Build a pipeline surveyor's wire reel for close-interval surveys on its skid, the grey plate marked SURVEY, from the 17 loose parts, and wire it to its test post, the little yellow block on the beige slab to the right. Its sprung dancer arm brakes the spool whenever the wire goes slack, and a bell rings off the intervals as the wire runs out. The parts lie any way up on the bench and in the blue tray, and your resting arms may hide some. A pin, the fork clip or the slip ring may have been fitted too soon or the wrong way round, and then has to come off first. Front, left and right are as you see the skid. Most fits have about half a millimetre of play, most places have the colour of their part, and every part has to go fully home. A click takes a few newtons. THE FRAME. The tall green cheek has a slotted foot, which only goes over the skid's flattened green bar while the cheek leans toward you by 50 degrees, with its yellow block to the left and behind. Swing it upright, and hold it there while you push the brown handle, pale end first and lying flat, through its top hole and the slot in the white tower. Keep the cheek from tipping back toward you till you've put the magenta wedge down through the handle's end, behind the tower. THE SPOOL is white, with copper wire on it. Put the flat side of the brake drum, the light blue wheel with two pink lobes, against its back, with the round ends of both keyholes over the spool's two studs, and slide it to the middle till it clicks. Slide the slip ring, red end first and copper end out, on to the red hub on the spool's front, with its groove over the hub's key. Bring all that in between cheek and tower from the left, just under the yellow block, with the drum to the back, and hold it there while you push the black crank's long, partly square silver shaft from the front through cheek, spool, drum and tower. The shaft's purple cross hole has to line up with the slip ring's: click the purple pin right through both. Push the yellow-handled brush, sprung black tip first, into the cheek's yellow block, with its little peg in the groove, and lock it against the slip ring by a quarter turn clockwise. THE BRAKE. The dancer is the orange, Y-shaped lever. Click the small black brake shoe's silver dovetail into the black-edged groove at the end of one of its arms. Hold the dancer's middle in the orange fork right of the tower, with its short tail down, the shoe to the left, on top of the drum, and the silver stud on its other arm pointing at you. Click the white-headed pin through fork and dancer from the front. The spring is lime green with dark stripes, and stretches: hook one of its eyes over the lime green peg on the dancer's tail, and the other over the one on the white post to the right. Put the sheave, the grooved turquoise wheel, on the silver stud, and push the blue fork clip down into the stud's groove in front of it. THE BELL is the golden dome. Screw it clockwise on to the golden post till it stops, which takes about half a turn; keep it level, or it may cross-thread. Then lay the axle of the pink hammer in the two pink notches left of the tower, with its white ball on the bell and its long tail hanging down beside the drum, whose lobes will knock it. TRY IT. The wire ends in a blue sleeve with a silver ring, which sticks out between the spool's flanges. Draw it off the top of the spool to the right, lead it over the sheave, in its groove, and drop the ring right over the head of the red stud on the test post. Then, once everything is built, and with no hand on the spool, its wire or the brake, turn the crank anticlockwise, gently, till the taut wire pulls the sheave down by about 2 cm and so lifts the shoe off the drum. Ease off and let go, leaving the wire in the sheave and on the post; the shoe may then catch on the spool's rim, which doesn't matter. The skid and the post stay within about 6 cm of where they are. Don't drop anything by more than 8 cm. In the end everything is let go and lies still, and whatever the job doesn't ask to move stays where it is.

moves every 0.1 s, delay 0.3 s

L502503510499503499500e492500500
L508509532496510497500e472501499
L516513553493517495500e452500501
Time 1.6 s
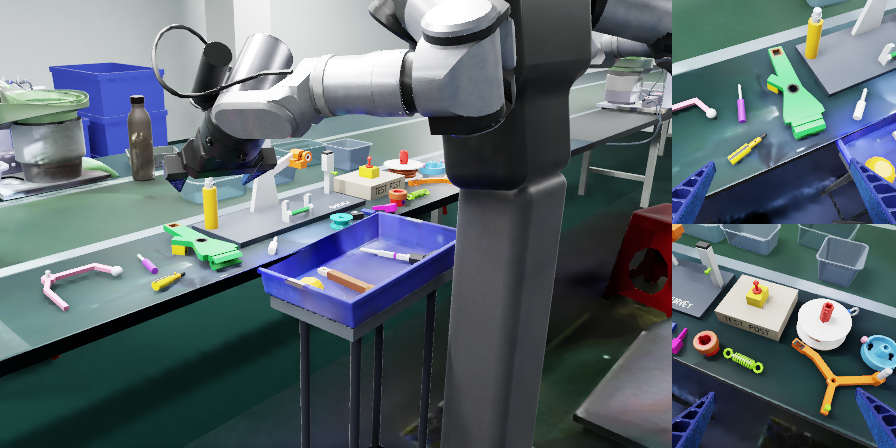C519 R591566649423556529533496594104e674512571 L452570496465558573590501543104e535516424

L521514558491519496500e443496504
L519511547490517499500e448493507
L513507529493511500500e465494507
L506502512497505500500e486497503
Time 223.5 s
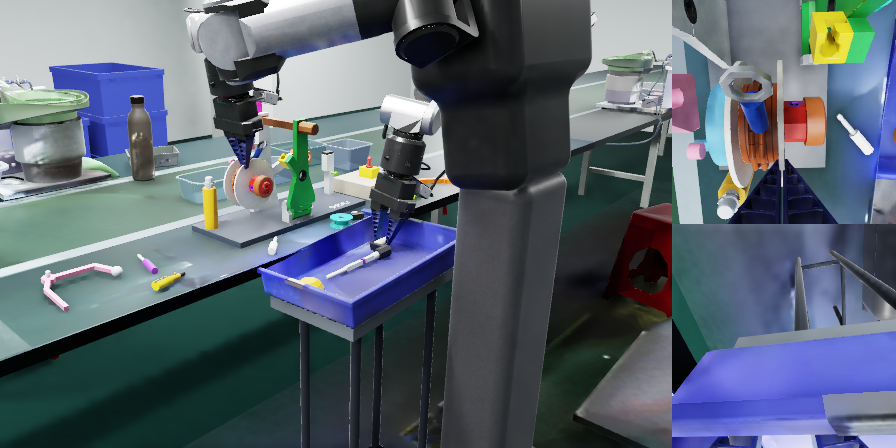C519 R530627577485599497561507421032e579524627 L456583573514598517575500434004e465512501

R498488493498500499500
R498492491498500499508
R499496491498500499508
R498498491497500499505
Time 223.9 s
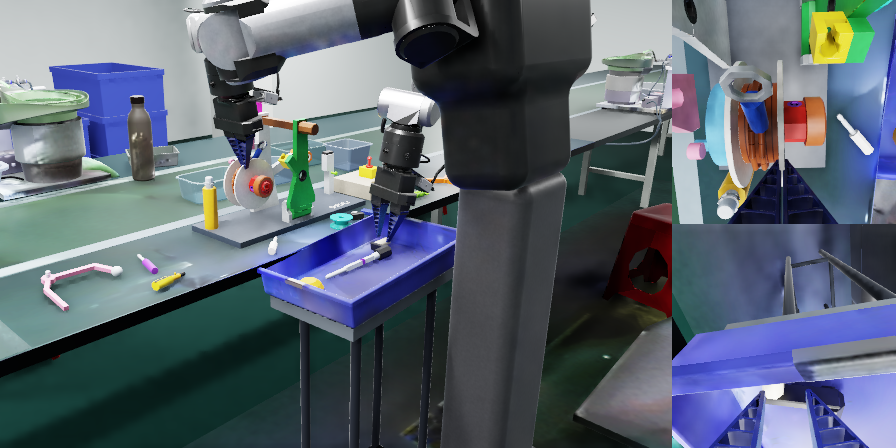C519 R530622574488599494560502420032e578522628 L456583573514598517575500434004e465512501

R498499492498500498500
R498499493498500499500
R498498493498500499500e499504498
R499499495
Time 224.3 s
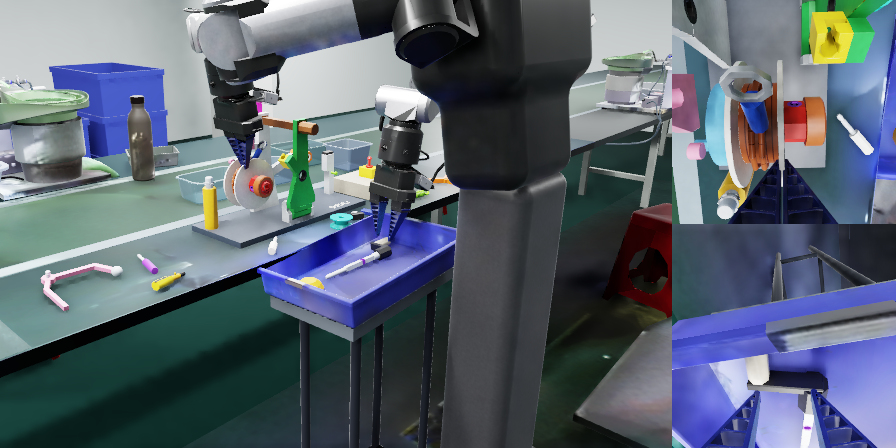C519 R530621571490599491560498420039e577522627 L456583573514598517575500434004e465512501

R499500494499501499500
R500500495
R499499496499500499500
R500499495
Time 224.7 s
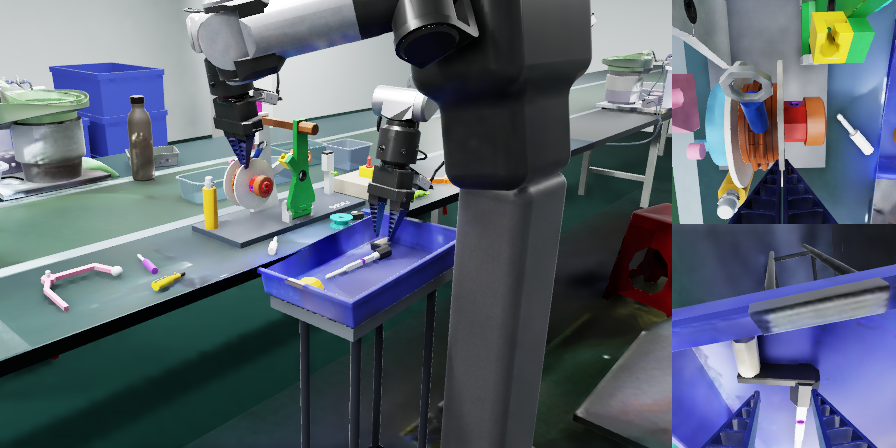C519 R530621568492599488560496420039e576523626 L456583573514598517575500434004e465512501

R498499496499500500500
R499499496498500499500
R499499496
R498499496
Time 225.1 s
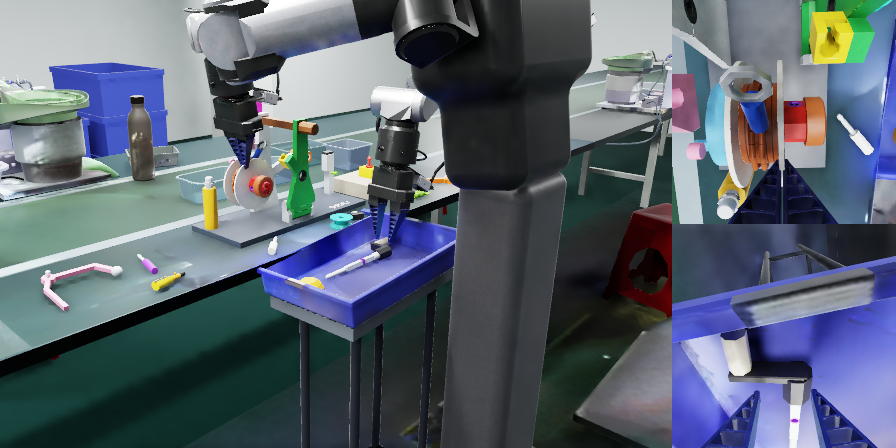C519 R530621566493599487560494420039e575523626 L456583573514598517575500434004e465512501

R498499495499501500500
R498499496
R499499496499500499500
R500499495
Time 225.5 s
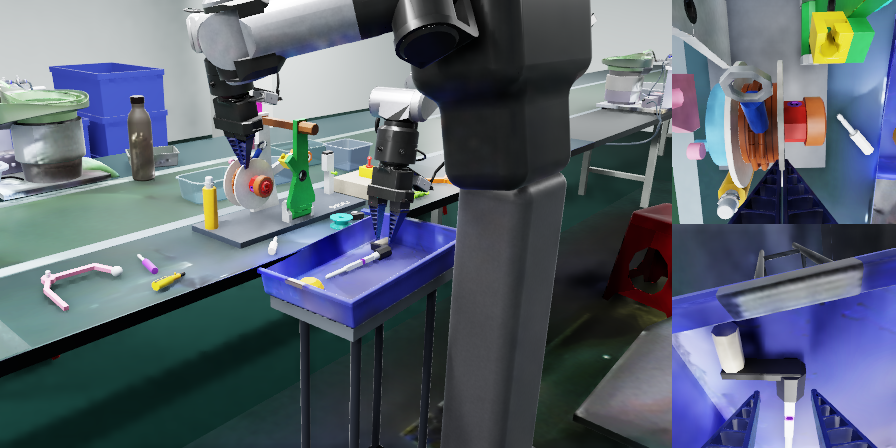C519 R530621565494599486560492420039e575523625 L456583573514598517575500434004e465512501

R499499497
R499499498
hold
hold
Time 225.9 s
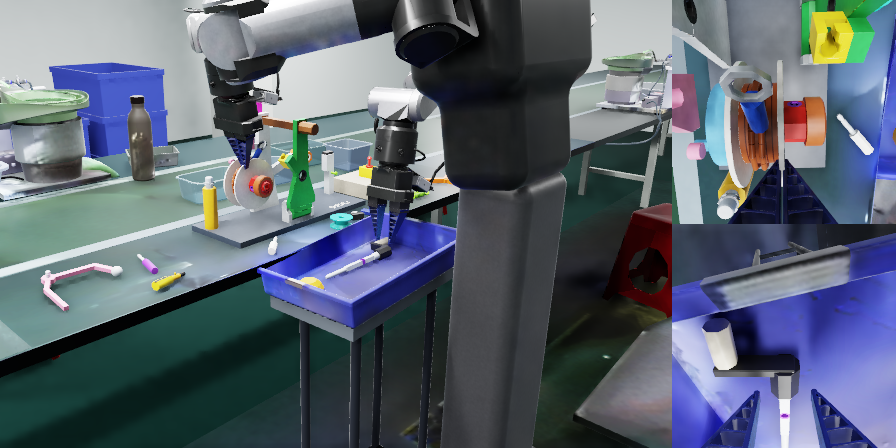C519 R530621564495599485559490420039e574524625 L456583573514598517575500434004e465512501

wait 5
R498504499498502499500
R496509498497503498500
R497512498498502498500
R499512498
R501509499
